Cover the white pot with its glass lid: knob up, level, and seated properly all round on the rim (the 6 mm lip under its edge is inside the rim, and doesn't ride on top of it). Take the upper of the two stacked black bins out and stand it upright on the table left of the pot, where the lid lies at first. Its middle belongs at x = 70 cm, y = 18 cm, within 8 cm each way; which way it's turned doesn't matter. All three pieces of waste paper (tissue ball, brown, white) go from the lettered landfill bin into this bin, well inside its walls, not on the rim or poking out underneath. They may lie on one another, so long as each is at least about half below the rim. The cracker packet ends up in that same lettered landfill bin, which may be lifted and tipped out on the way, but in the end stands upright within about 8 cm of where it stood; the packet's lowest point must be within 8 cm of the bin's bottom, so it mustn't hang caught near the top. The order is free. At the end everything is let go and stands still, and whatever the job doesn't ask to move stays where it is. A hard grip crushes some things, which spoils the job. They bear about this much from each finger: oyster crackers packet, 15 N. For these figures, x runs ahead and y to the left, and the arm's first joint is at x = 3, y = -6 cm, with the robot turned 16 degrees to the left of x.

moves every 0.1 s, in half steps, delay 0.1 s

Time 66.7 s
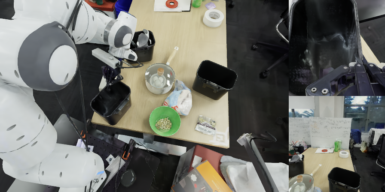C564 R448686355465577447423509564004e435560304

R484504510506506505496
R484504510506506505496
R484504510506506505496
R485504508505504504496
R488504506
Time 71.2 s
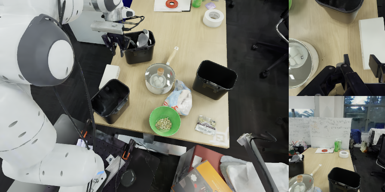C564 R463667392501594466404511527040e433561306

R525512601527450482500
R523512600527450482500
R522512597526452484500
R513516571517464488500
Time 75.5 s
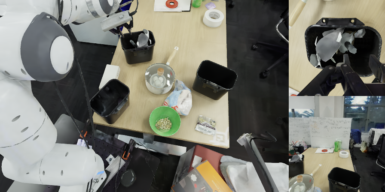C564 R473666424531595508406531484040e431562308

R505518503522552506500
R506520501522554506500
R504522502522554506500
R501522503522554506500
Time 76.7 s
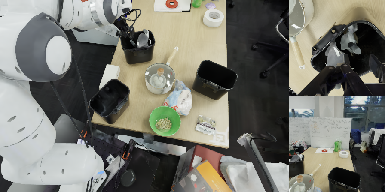C564 R475670424530594514423515562040e431562308

R502524505522554506500
R504524506522554506500
R507536508516542503500
R511544510512530503500
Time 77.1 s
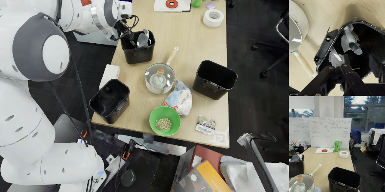C564 R476672423530594516440506580040e430562309

R508540511506520501500
R510540512504514500500
R509536513503510499500
R509534513503506499500
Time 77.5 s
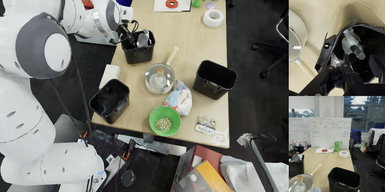C564 R477677424531594516447503585040e430564311

R508530515503506499500
R508524515503506499500
R509524513
R511526514
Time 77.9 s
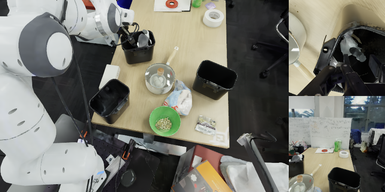C564 R477680424530594517447502585040e430565313

R511528514
R511526514
R511522514501506498460
R510520512501506498460
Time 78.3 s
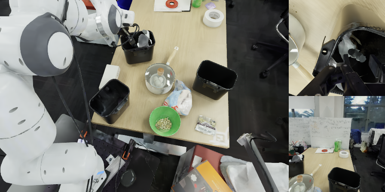C564 R478681424530594517447502585039e430565313

R509516513501506498463
R508512515503504499473
R508508515503504499482
R506508514501504498492
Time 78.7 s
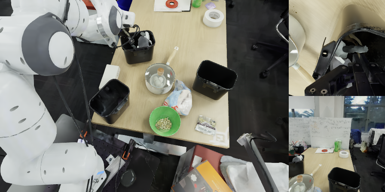C564 R478683424531594517448502585004e430566314

R505506509
R499504506
R496502503
hold
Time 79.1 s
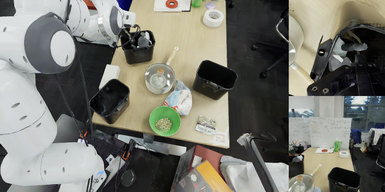C564 R479684426531593517449502586000e430568316

R499498497
R500496496
R501498494
R500498496
R498498495
R498498495
R498498495
R498498495
R498498495
R498498495
R498498495
R497498496
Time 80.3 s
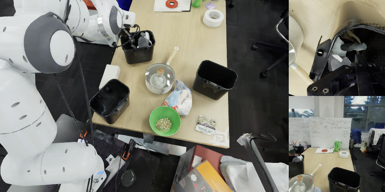C564 R479684426532593516449502586000e429568316

R497498496
R497498496
hold
hold
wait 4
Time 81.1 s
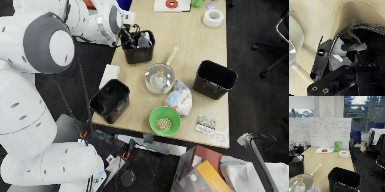C564 R479684426532594516449502586000e429568316

hold
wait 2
R487460494
R475420488
R481394466500492500514
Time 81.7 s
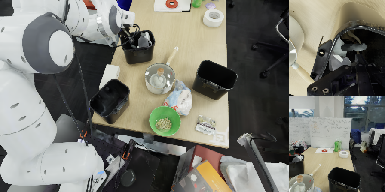C564 R479683426532594516449502586000e429567316

R490384446498484499507
R521412425494472499521
R546446414490462497512
R550476424492466498514
